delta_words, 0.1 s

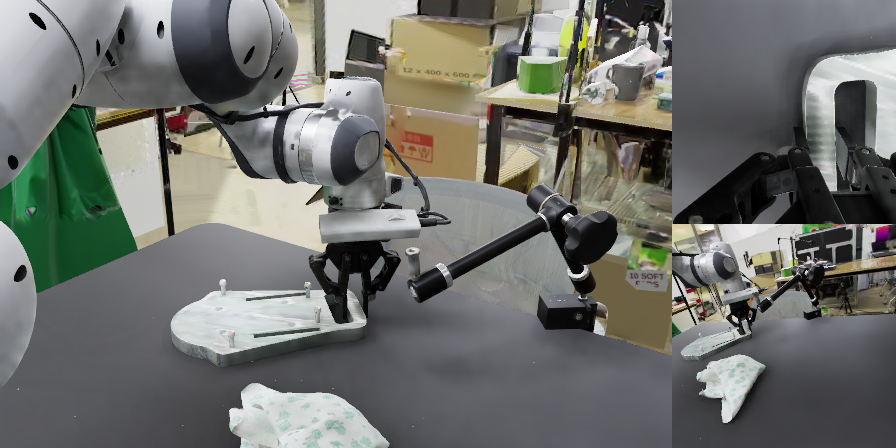R 28 547 1010, 2 100 -3, -99 1 -11, 22. Camera 566, 0 38 93, 100 0 0

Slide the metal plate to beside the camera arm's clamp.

R right 22 up 5 tipaway 2 cw 14 close 22
